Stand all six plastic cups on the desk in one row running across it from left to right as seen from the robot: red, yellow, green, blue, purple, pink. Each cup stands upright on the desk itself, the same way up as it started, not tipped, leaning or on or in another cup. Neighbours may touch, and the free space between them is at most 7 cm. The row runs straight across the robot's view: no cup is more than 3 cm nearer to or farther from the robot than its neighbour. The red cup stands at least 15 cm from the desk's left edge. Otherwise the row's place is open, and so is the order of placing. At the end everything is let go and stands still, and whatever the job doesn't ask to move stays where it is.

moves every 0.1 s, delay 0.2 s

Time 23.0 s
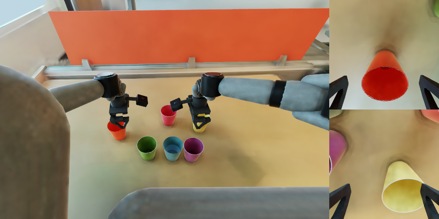C545 R534632366501600500490501599089e586550303 L458631364500600501515501401090e426549287

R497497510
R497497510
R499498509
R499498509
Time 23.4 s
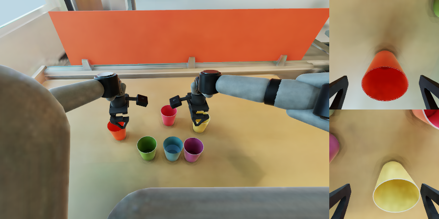C545 R534632369501600500491500600089e584550305 L458631364500600501515501401090e426549287

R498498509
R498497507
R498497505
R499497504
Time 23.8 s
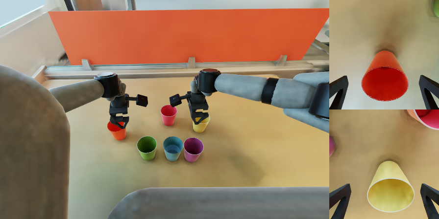C545 R534632371501600500491500600089e583550305 L458631364500600501515501401090e426549287

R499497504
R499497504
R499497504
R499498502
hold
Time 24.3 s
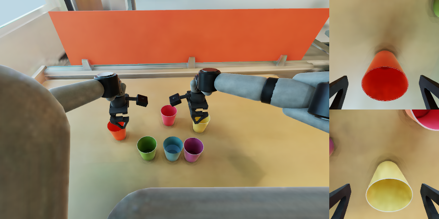C545 R533632371501600500491500600089e582550305 L458631364500600501514501401090e426549287

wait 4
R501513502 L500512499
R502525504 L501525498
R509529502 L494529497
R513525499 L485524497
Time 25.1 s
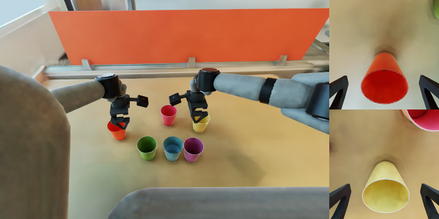C545 R534635373501600501491499600089e582552305 L459635363501600501514501401090e426551287

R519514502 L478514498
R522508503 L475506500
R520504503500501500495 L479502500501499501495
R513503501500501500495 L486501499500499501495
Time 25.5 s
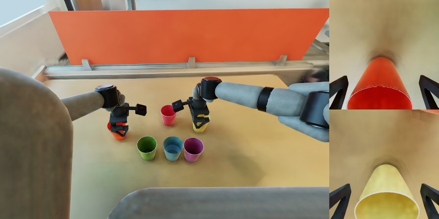C545 R539642373500600500489500599089e582555304 L454642362501600500513500401090e426554286

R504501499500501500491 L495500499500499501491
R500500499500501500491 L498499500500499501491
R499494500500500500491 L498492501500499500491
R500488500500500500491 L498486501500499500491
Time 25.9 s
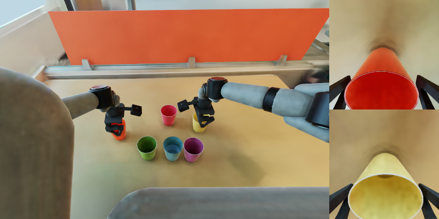C545 R542642374500600500490500600077e584555304 L451642362500600501514500401077e425553285

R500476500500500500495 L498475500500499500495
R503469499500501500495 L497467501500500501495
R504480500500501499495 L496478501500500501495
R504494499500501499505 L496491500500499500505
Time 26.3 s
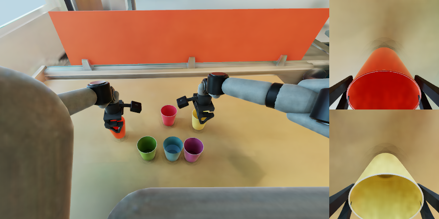C545 R541634374499600501490499599076e585552304 L451635362500600501513501401076e424551285

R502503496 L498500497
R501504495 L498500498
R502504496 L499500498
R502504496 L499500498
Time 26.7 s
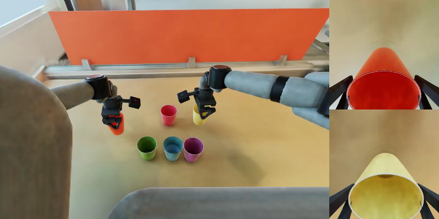C545 R541631375500600502490498600076e586549304 L451632363500600501514501401076e423548284

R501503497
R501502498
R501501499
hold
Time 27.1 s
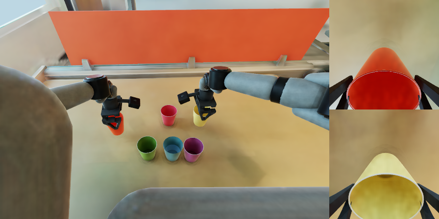C545 R542632374500600500491500600076e586550304 L451632362500600501514501401076e423548284

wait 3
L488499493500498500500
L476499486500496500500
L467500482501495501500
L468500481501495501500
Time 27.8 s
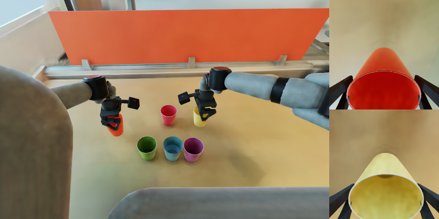C545 R542632374500600500491500600076e586550304 L447632359501600499516499401076e421546281

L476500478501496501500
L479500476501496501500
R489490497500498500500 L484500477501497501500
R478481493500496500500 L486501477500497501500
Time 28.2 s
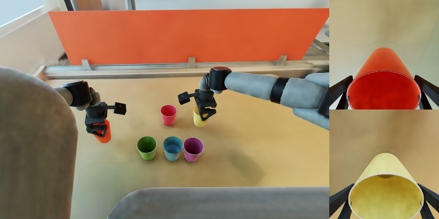C545 R542632374500600500491500600076e586549304 L438632351501600501522500402076e417542275

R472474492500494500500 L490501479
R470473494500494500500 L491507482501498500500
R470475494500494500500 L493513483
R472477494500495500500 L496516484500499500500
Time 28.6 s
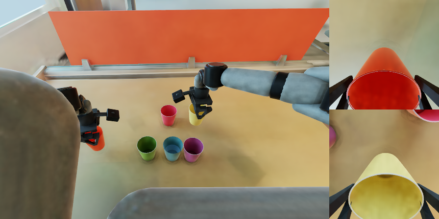C545 R535625371500600501485499599076e585546304 L434632342500600501526501403076e414537269

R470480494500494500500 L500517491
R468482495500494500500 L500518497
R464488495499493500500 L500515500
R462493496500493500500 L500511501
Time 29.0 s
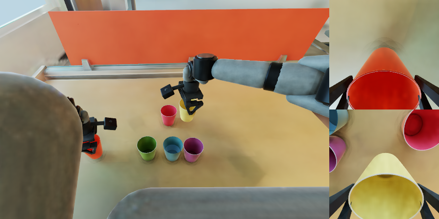C545 R522616369500600501477499597076e580543307 L432639337500600500528500404076e413538267

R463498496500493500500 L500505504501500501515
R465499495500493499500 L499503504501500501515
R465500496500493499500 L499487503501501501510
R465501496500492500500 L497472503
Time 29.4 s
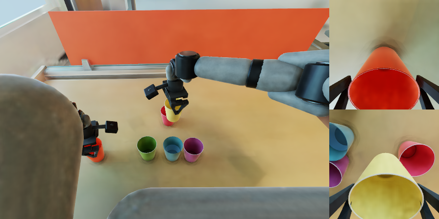C545 R507615367499600500468500595076e572543310 L433642336501600500528499404089e413539267

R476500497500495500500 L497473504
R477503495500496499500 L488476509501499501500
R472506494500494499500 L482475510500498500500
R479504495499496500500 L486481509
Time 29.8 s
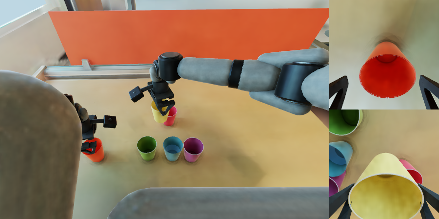C545 R496615365499600501461499592076e564544311 L432633337500600500528499404090e413534266

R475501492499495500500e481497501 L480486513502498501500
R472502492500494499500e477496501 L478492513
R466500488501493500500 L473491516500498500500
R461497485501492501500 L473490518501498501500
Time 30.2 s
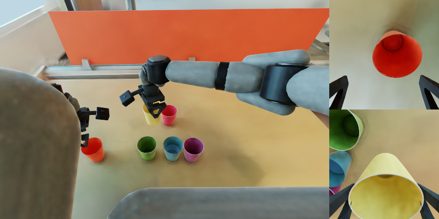C545 R487618363501600500456501590076e556544312 L424627341500600500530500405090e413531266

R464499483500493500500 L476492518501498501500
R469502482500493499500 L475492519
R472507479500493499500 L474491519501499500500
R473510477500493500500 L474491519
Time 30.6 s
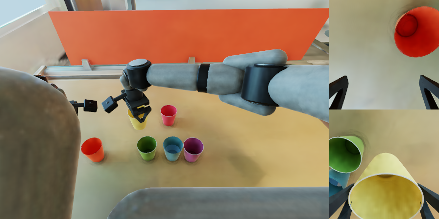C545 R472617356499600500447500585076e547545311 L414623347500600500533500406090e413532267

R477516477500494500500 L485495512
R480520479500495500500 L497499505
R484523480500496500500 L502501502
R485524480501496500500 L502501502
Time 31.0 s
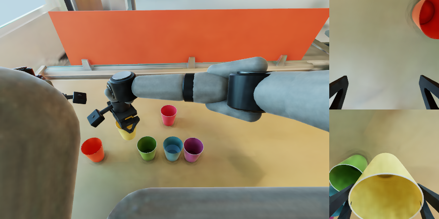C545 R463623346500600499439501579076e541548309 L406621351500600501535500406090e413533269

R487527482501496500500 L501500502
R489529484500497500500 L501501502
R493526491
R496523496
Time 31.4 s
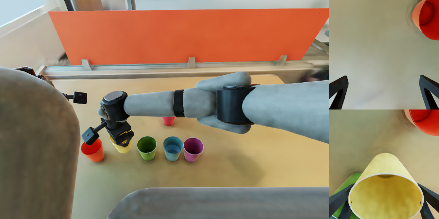C545 R459635338500600499435500576076e537554307 L407621352500600501534501406090e413533269

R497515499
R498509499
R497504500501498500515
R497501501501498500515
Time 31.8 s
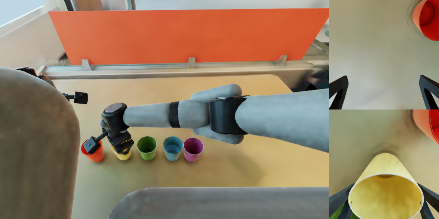C545 R458642337500600499435501576076e535558305 L407621352500600501534501406090e413534269

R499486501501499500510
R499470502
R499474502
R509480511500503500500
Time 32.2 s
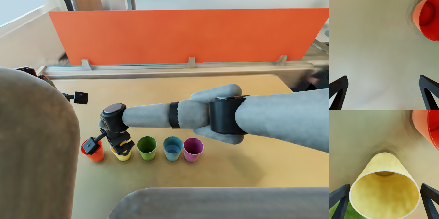C545 R458637337500600500433500575089e536557306 L407621352500600501534501406090e413534269

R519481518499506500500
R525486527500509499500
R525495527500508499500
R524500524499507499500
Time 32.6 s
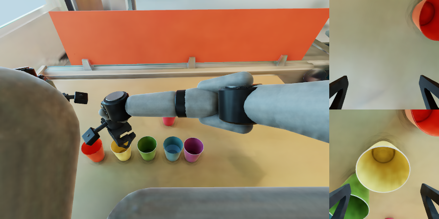C545 R462630343500600501438499578089e540553308 L407621352500600501534501406090e413534269

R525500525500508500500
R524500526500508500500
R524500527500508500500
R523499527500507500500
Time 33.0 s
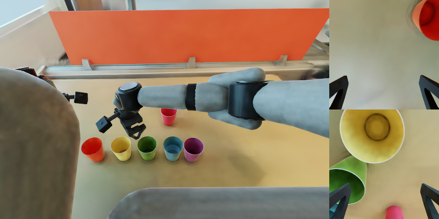C545 R471631351500600500446500584089e544552310 L407621352500600501534501406090e413534269

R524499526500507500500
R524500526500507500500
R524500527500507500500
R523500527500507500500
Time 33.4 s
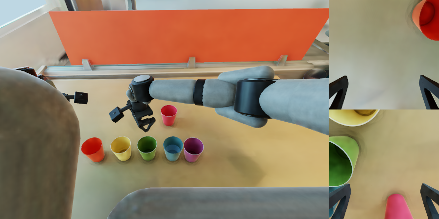C545 R480631361500600500454500589089e548551310 L407621352500600501534501406090e413534269

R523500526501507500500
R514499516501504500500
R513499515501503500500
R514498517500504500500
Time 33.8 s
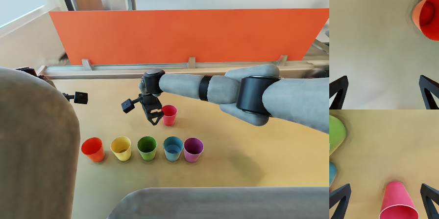C545 R489632369500600499462501592089e549551311 L407621352500600501534501406090e413534269

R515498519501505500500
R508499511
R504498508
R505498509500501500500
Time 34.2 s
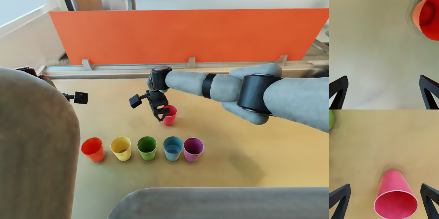C545 R494632375500600499467501594089e549550311 L407621352500600501534501406090e413534269

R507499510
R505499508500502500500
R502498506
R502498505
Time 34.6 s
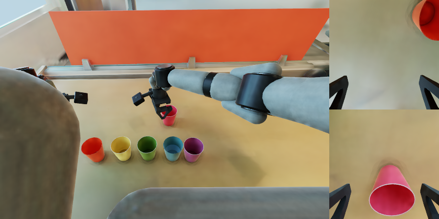C545 R496632378500600499468501595089e548550311 L407621352500600501534501406090e413534269

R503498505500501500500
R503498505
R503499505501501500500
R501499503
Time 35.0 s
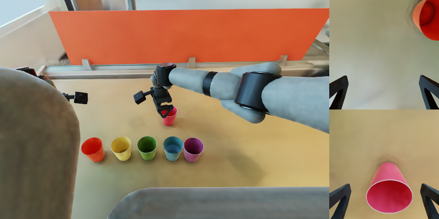C545 R498632379500600499470500595089e548550311 L407621352500600501534501406090e413534269

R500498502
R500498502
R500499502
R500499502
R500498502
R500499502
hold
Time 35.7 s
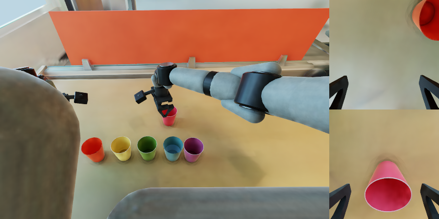C545 R498632380500600500470500595089e548550311 L407621352500600501534501406090e413534269

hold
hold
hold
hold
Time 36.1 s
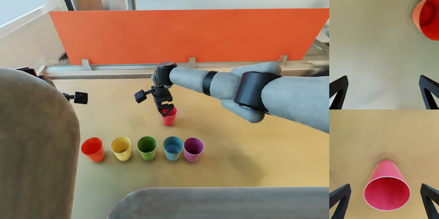C545 R498632380500600500470500595089e547550311 L407621352500600501534501406090e413534269

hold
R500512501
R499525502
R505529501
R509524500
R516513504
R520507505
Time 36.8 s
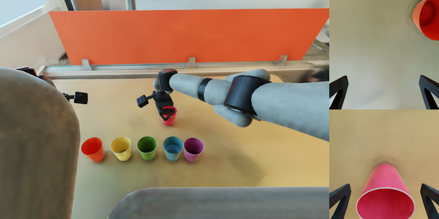C545 R500640382500600500470500595089e543552311 L407621352500600501534501406090e413534269

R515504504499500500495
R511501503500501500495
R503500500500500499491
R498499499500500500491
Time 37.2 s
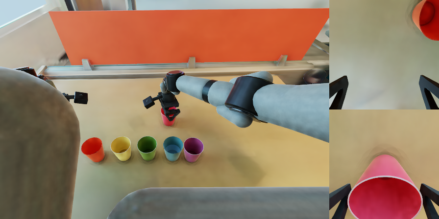C545 R506643384500600500470500595084e545553311 L407621352500600501534501406090e413534269

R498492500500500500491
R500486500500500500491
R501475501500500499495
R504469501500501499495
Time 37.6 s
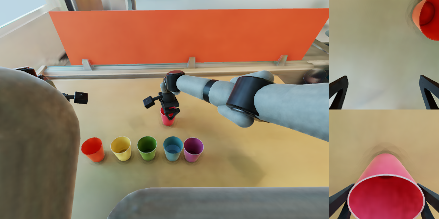C545 R504640383499600500469500595076e546552311 L407621352500600501534501406090e413534269

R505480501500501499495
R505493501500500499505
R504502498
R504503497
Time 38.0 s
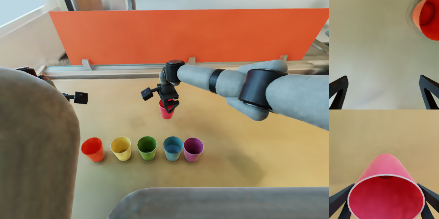C545 R504631384499600501469498595076e550549312 L407621352500600501534501406090e413534269

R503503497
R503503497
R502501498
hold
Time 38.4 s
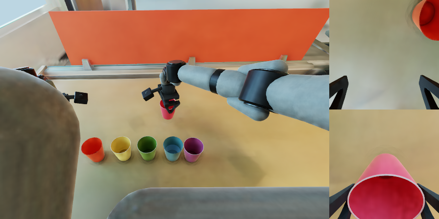C545 R505632384500600501470499595076e550549312 L407621352500600501534501406090e413534269

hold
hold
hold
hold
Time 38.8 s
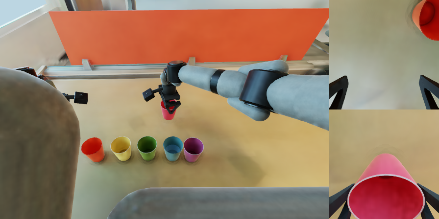C545 R506632384500600500470500595076e552549312 L407621352500600501534501406090e413534269

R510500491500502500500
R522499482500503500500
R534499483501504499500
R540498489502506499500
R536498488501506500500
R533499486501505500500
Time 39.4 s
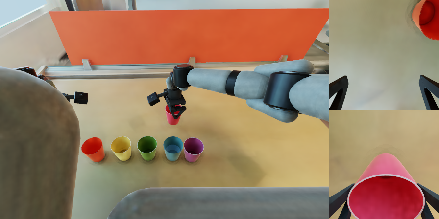C545 R515633375500600499474501597076e565548310 L407621352500600501534501406090e413534269

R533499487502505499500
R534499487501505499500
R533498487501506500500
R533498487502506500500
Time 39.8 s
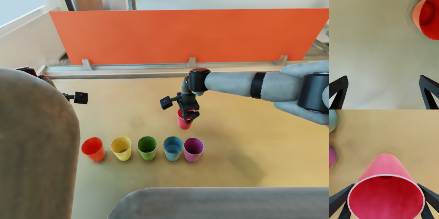C545 R527633368500600499481501598076e579546307 L407621352500600501534501406090e413534269

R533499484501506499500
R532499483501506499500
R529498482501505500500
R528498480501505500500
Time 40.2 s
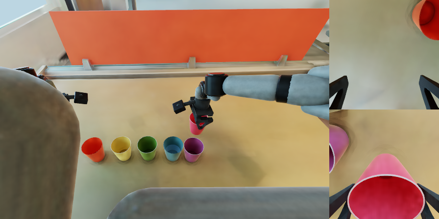C545 R539633361500600499489501599076e590543301 L407621352500600501534501406090e413534269

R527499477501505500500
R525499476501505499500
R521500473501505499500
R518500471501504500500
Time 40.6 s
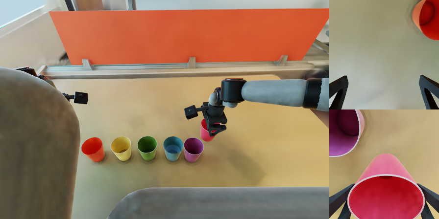C545 R549632351500600500495500600076e599540295 L407621352500600501534501406090e413534269

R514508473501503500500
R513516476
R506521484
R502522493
